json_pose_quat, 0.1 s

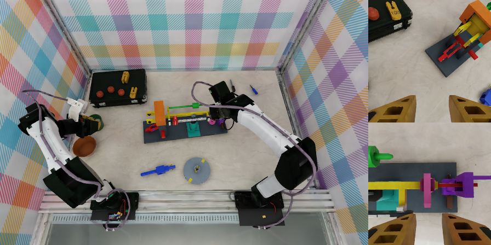R 339 -139 175, 49 7 -87, 14 -99 0, 23. L 258 355 239, 54 -54 -64, -51 -82 26, 29. Camera -163 1 960, 50 1 -87, -1 -100 -1
{"right": {"position": [0.339, -0.139, 0.175], "rotation": [0.018, -0.964, -0.069, -0.257], "gripper": 0.023}, "left": {"position": [0.258, 0.355, 0.239], "rotation": [0.229, 0.884, -0.196, 0.358], "gripper": 0.029}}

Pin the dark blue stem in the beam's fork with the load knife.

{"right": {"position": [0.336, -0.139, 0.187], "rotation": [0.016, -0.964, -0.064, -0.259], "gripper": 0.024}, "left": {"position": [0.259, 0.355, 0.239], "rotation": [0.229, 0.883, -0.197, 0.358], "gripper": 0.030}}
